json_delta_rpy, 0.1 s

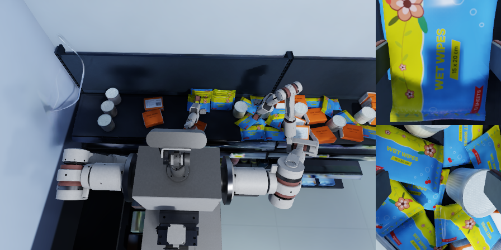R 451 -398 133, 35 0 -94, 82 -49 30, 78. L 528 -83 59, 76 -17 -62, -63 4 -78, 78. Camera -198 -33 1171, 47 1 -88, 3 -100 0

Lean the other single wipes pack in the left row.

{"left": {"position": {"x": -1.0, "y": -0.8, "z": 0.9}}}
